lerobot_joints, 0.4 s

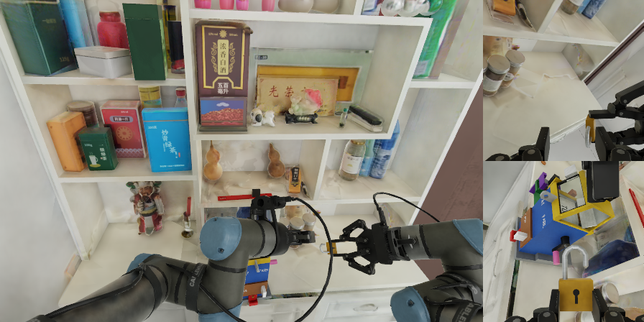R joints -78 -66 -146 -14 122 -79, 383 -215 259, 48 66 -58, 78 -1 62, 32. L joints -108 -81 -134 -5 57 -15, 382 -112 308, 46 -74 -50, -50 -68 54, 46. Camera -95 108 817, 86 -9 -50, -8 -100 3
{"right_j1.pos": -78.1, "right_j2.pos": -66.4, "right_j3.pos": -145.5, "right_j4.pos": -13.6, "right_j5.pos": 121.7, "right_j6.pos": -78.9, "right_grip.pos": 36, "left_j1.pos": -107.9, "left_j2.pos": -80.6, "left_j3.pos": -133.7, "left_j4.pos": -4.7, "left_j5.pos": 56.5, "left_j6.pos": -14.7, "left_grip.pos": 52}

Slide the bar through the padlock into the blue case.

{"right_j1.pos": -78.1, "right_j2.pos": -66.4, "right_j3.pos": -145.5, "right_j4.pos": -13.6, "right_j5.pos": 121.7, "right_j6.pos": -78.9, "right_grip.pos": 0, "left_j1.pos": -112.2, "left_j2.pos": -83.7, "left_j3.pos": -122.8, "left_j4.pos": -12.5, "left_j5.pos": 74.4, "left_j6.pos": -16.5, "left_grip.pos": 53}
